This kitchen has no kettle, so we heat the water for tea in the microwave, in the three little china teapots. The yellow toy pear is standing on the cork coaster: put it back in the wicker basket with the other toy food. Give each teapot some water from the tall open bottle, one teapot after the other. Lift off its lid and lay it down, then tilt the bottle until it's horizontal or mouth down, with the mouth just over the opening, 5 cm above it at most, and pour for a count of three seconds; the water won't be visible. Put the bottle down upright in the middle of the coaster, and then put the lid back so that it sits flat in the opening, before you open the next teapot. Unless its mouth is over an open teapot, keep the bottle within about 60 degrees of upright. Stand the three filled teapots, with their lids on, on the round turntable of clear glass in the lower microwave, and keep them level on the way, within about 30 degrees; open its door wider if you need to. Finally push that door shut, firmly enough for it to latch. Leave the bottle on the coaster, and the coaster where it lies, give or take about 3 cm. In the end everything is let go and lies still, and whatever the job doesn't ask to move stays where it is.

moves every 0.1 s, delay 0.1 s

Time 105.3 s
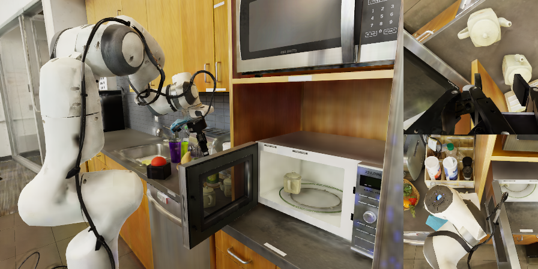C511 R503575505525597501496500600043e443479398

R490522497500494514500
R489523496500493514500
R490522495500493513500
R490514495501493511500
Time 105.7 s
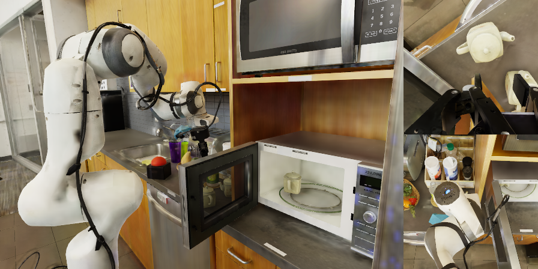C511 R502585506515599499496502600043e442480405

R491511495501494509500
R491507495502494508500
R491506495502494508500
R491504494502494508500
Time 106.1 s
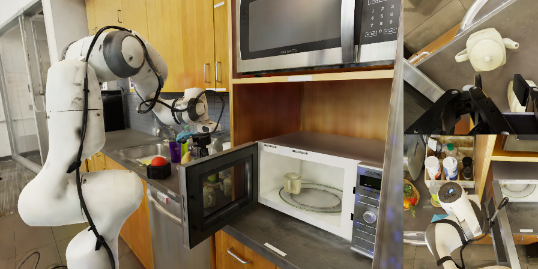C511 R502591506512599498496503600043e441481410

R491503494502494507500
R491502494502494507500
R491502494503494507500
R491502494503494507500
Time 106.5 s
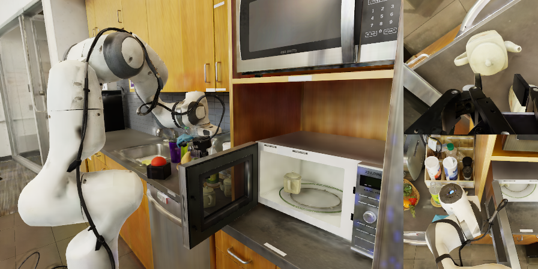C511 R502594506511599498495503600043e440482412

R491499494503495507500
R491496494502495507500
R491493494502495507500
R491491495503494507500
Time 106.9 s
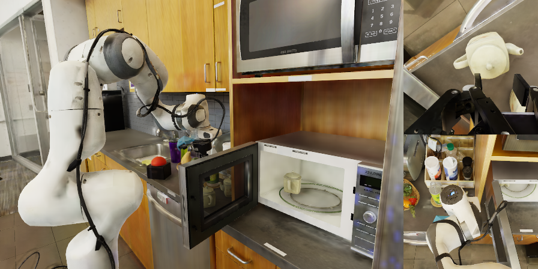C511 R502596506511599498495503600043e440482413

R492491495503494507500
R492491495503495507500
R492490495502495506500
R491491495502495504500
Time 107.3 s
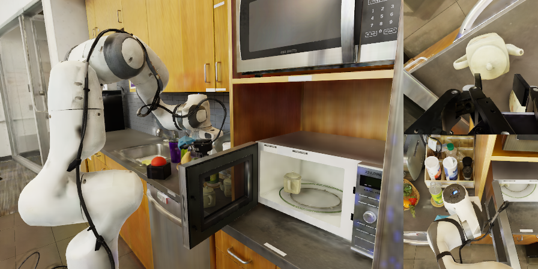C511 R502596506508600499494501600043e441482413

R490492496501496503500
R491495496500498503500
R494499496
R498501498
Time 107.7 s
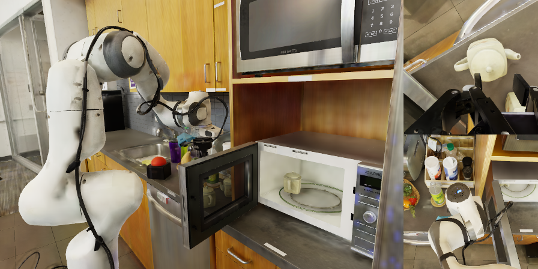C511 R500594505505600501490499600043e442481410

R501503499
R502503500
R502502501
R503502501
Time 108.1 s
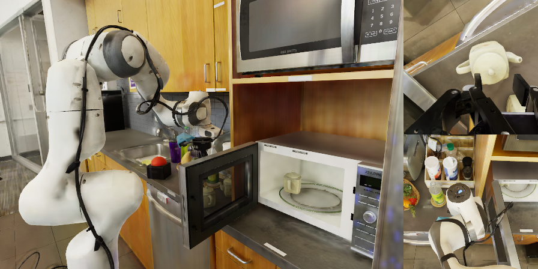C511 R499594504504600501490500599043e442481409

R503501502
R503502502
R503501502
R503501502
R502501502
R502500502
R502499503
R502499502
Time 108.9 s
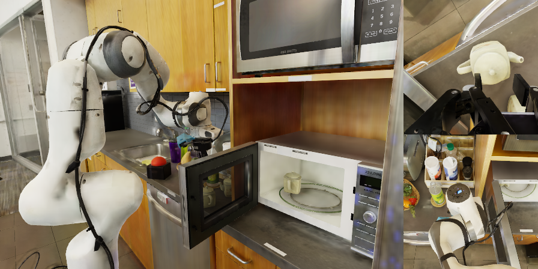C511 R500594504504600500490500600043e442481410

R501499502
hold
hold
hold
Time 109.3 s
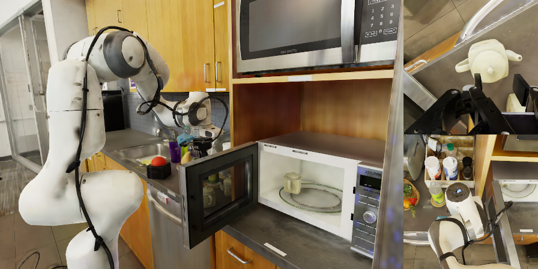C511 R500594505504600500490500600043e441481410

hold
R500511500
R500522500
R500529500
R501532501
R501529501
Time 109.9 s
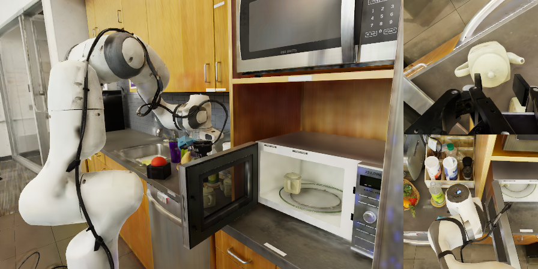C511 R500598505504600499492501600043e441482413

R501524500
R501515500502497499500
R501508500502497499500
R500503500502498500500
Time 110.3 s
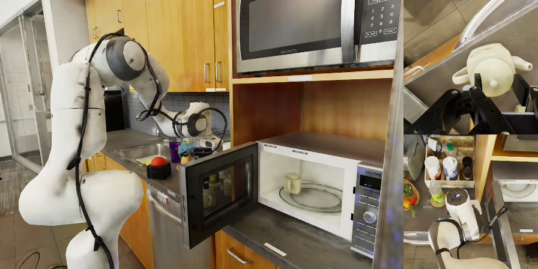C511 R500605505504600498492502600043e440484418

R499501500502498500500
R498501500502498500500
R498501500502498500500
R498501499502498500460
R498501499502498500460
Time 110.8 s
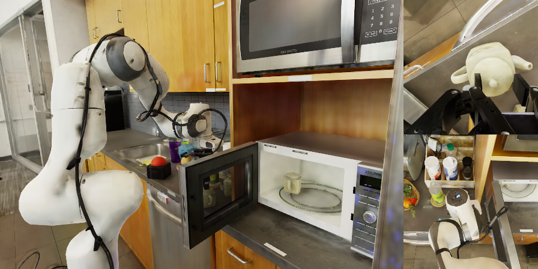C511 R501606505505600499491501600041e440484418

R498500498501499500460
R497498499501500501470
R497497499501500501479
R498498499500500501489
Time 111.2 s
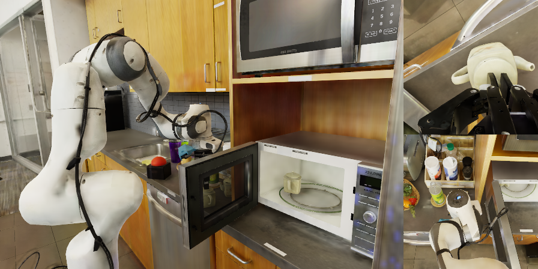C511 R501606505505600500490501600010e440484418

R498498499500500500490
R499498500500500500490
R499499500500500500490
hold
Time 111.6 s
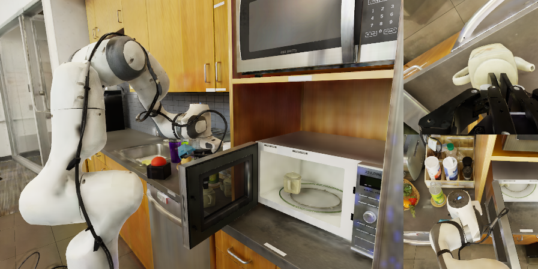C511 R500606505505600501490500600010e440483417

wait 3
R500485500
R500470501
R495468515499501500490
R490470528499503500490
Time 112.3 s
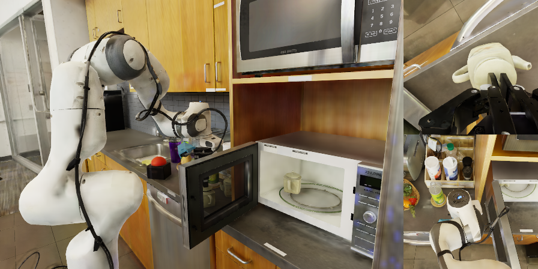C511 R500603505504600502489499599010e440483416

R487479537498505499490
R485490544497505499490
R485499548497506499490
R487505552496506498490
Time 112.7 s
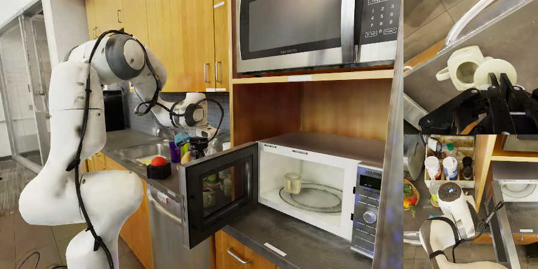C511 R495595514503600504491497600010e440483416

R493508541496506498490
R494517540496506498490
R494524539496506498490
R494527538496505499490
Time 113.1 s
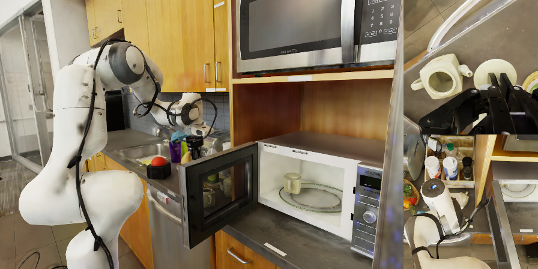C511 R491596525503600503494497600010e437487424

R497537530496504499490
R501542520496503499490
R505543512497503499490
R507538510498503498490
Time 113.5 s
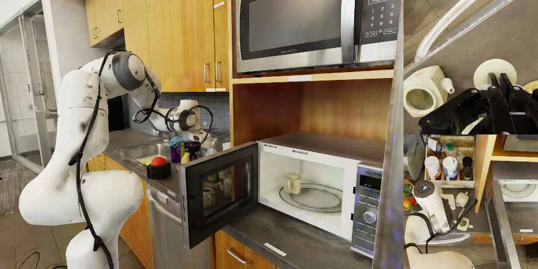C511 R488604531503600501496499600010e435492433

R507530510
R506525509
R505521509
R504519509
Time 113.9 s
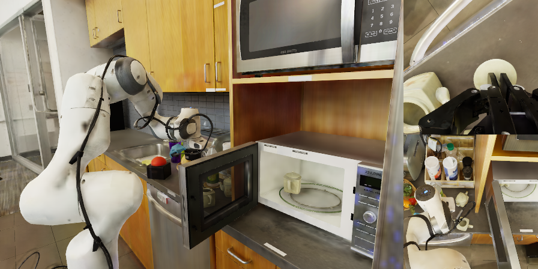C511 R489612531504600500498501600010e435495437

R504518508
R504517508
R504517508
R504517507
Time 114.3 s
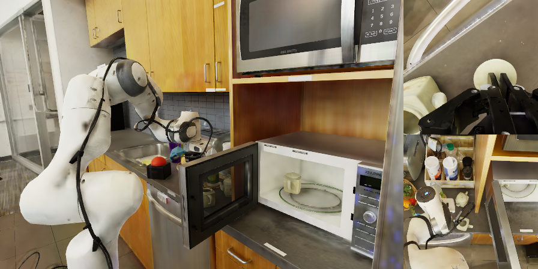C511 R489616532504600500498501600010e435496439

R504515507
R504513507
R504510507
R504508507
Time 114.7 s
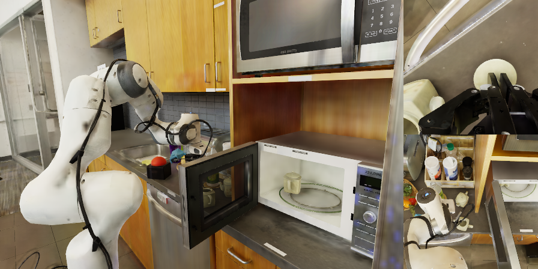C511 R489618532504600499499501600010e435497440

R504507507
R504507507
R504507506
R504505505
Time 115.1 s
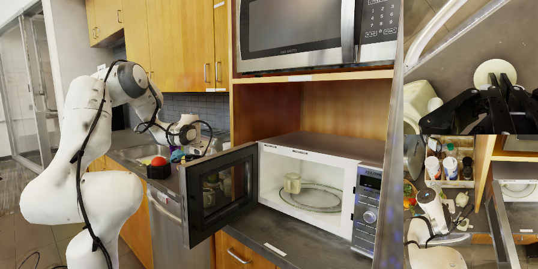C511 R489619533504600500499500600010e435498440

R503503504
R501501502
hold
R499498499
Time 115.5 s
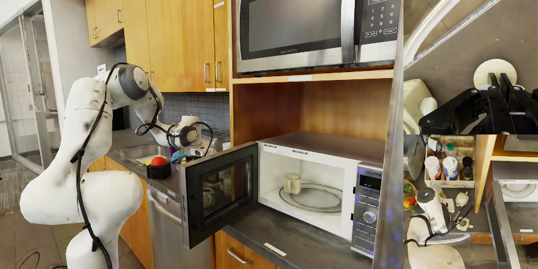C511 R490620534505600499499501600010e435499442

R499498499
R499498498
R499498498
R499498498
R499498498
R499498498
R499498498
R499498498
R499498498
R499498498
R499499498
R499499498
R499500497
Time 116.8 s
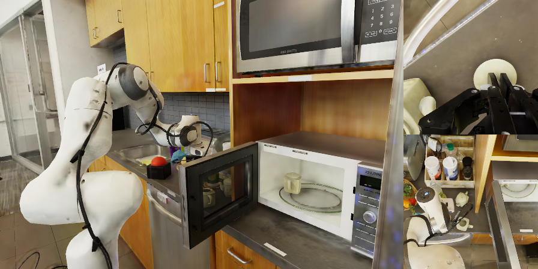C511 R490620534505600500499500600010e435499442

R499500497
R498501497
R499500498
hold
hold
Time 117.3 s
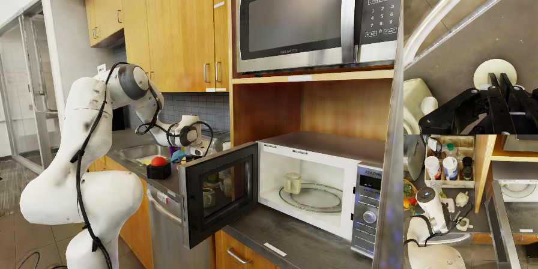C511 R490620534505600500499500600010e435499442

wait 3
R500503500
R500506500
R500505500500500500523
R500505501501500500523
R501503502501500500523
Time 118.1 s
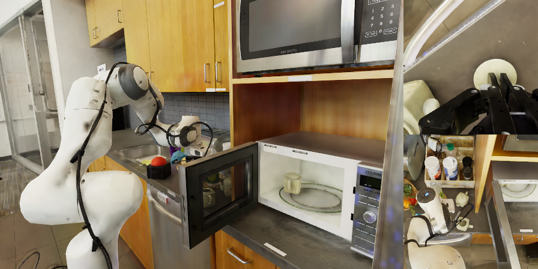C511 R489620533504600499499501600014e435499442

R502503503501500500514
R502502503501500500505
R502502503
R501502503
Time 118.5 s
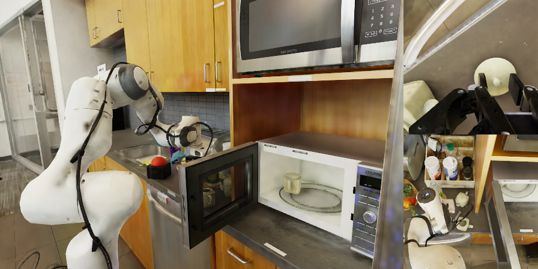C511 R489621533504600499498501600033e435499442

R501502503
R501501504
R501501503
R501502502
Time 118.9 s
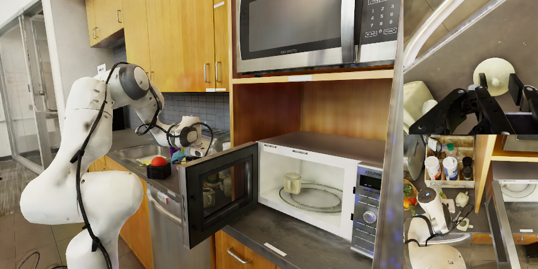C511 R489621533504600500498500600032e436499442

R501502501
R501486501
R500470501
R499450500500500497540
R498434496499499494540
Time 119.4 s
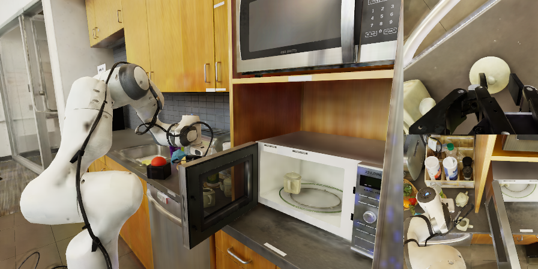C511 R490618535504600501498499600034e435498441

R496431491498499487540
R494436488498499481540
R492449487498498477532
R491460485499498475524
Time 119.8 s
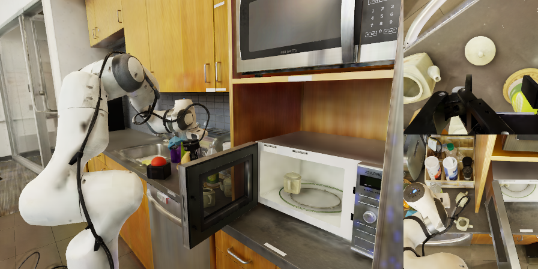C511 R490600536517598503494498600067e433492433

R493469487500497474514
R495473489502496474505
R497476492503495474500
R498478495504494475500
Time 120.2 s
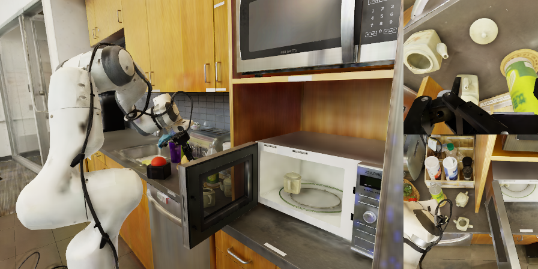C511 R489590535542591504488501599086e429488426

R498481498505493475500
R498484500506492476500
R499488503507491476500
R499490505508490477500
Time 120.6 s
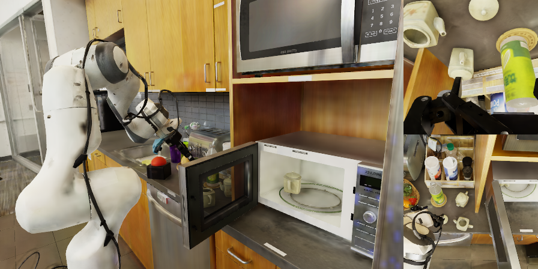C511 R488585536563577512480502598086e426486423

R499494507508489477500
R499497510509488477500
R500501514510487478500
R501505517510486478500
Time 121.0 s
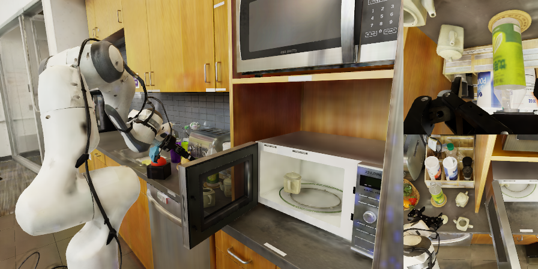C511 R487584538576560525468501595086e422486422

R504509521510486478500
R505511523510487479500
R505508521509490483500
R508505520507493488500
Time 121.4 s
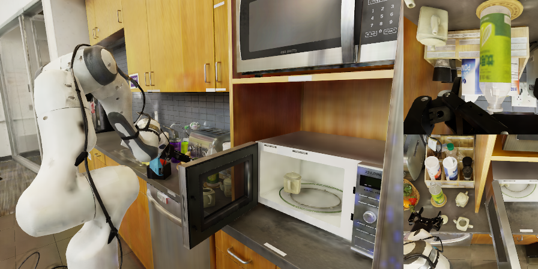C511 R488588542581542540456501590086e417489426

R509500520506495492500
R511495520505496494500
R511493519504497495500
R512494517504497496500
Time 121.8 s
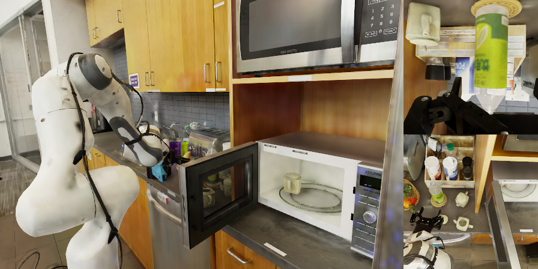C511 R490591545582536544453501588086e412494431

R511495516504497496500
R511495516503497497500
R510496515503497497500
R507495514503497497500
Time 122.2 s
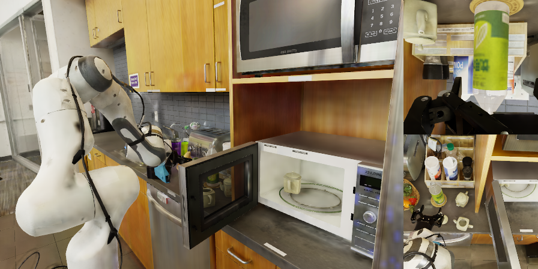C511 R492592547583534545452501588086e411496434

R505494512503497497500
R502493511503498498500
R501493510503498498500
R501493510503498498500
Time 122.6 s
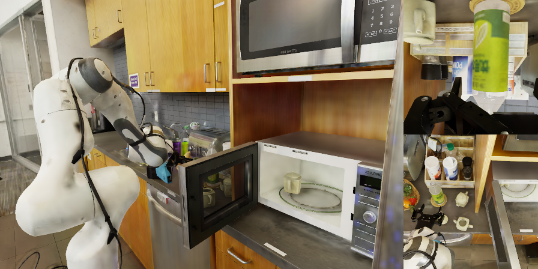C511 R494592548583534545452501588086e411497435

R502493509503498498500
R502494508502498498500
R502496505
R502497503
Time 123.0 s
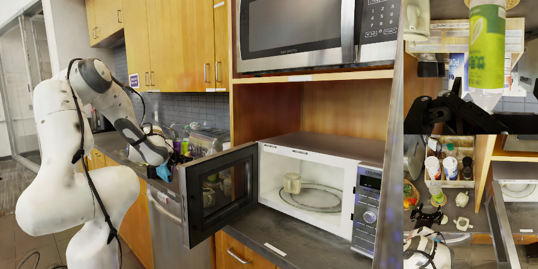C511 R494591549582532547450500587086e410497435

R501499501
hold
hold
hold
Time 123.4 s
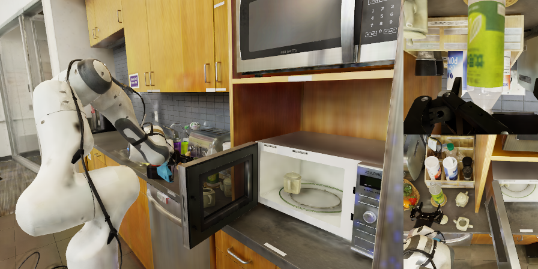C511 R494591550582531547450500587086e410498436

hold
R513504504
R526509508
R527509509
R533513513
R533515518
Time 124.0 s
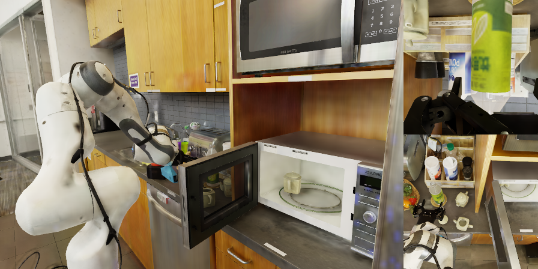C511 R500592551582531547450500587086e411500439

R532516522
R530516523
R525514521
R520512520
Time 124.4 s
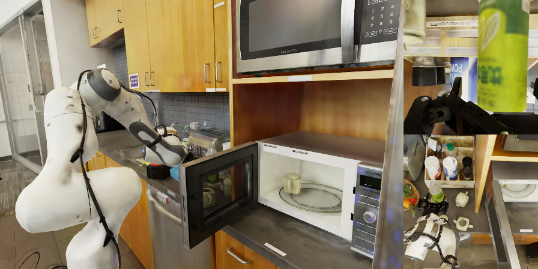C511 R510595555583531547451501587086e414506445

R511508515
R504505511e511504506
R500503508e509500502
R499501506
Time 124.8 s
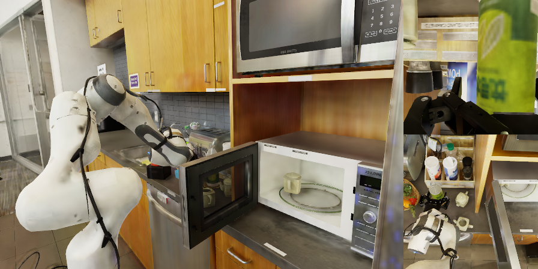C511 R514598558583531547450501587086e416510449

R500499504
R500498503
R500498502501501500460
R500497500501501500460
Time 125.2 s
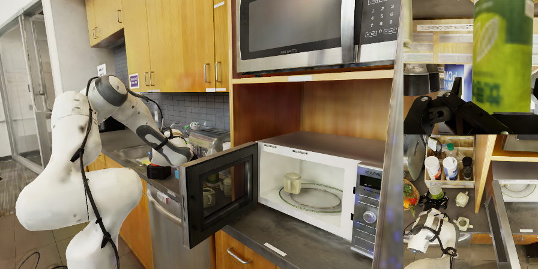C511 R514599559582532548450501586084e418510450

R499497499501501500460
R499497498500500500460
R499498498500500501460
R499498497500500501460
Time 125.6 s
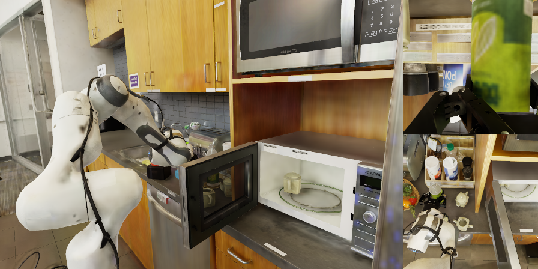C511 R514598560582531548450500587062e418510450

R500498497500500500460
R500499497500500500460
R500500497
R500501497
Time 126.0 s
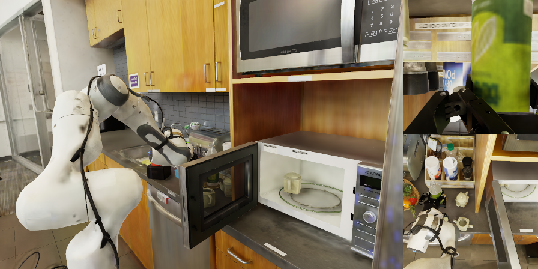C511 R514598560582531548450500586061e418509450

R499501498
hold
R497484498500500500490
R494467498499500501490
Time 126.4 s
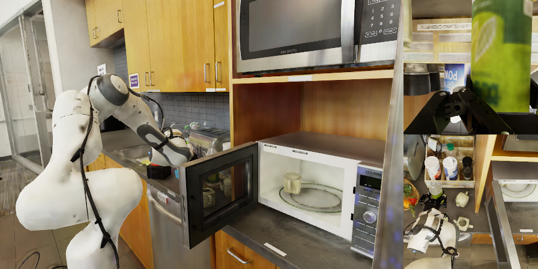C511 R514598559582531548450500587061e419508449

R483462491497498504490
R472463482495496507490
R465470474493496509490
R461482466491496512490
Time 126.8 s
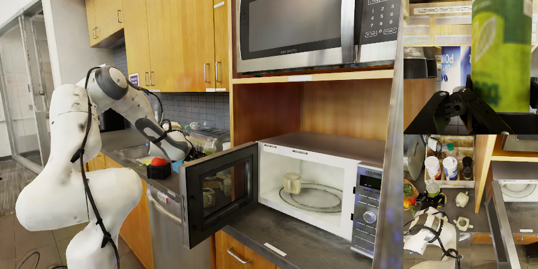C511 R510588559580533550448499585061e420502443

R459490461490497514490
R460495459489497515490
R463500455489499515490
R467503452489501516490
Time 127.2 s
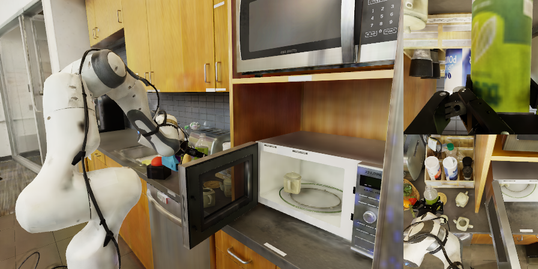C511 R499584550574545549445499584061e423490430

R471504449489502516490e533472446
R476507446489504515490e534476448
R480510445489506516490
R482511446490507516490
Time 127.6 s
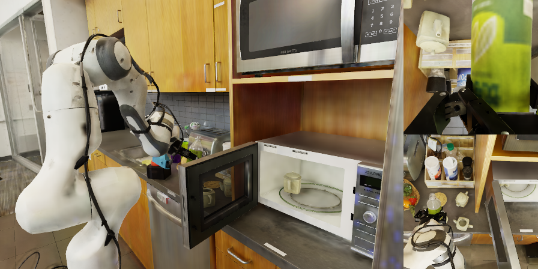C511 R491586537568559542448499585061e430483417

R486514447491508516490
R489516448491508516490
R491517449492509515490
R494518451492509515490
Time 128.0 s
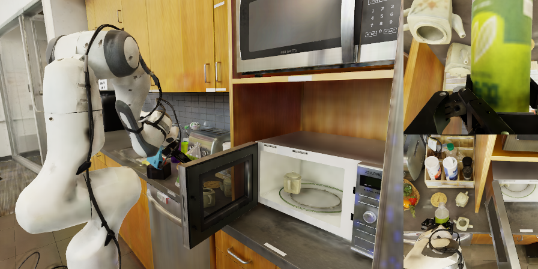C511 R487590523562572532455499589061e438479405

R496517456493509514490
R498516462494508513490
R501513468496508511490
R503510476497506509490
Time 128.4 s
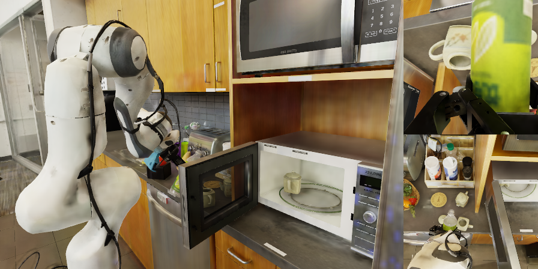C511 R485594510556580523462500593061e444479398

R504509480497506507490
R504508483497505507490
R505508486497505506490
R505507488498504506490
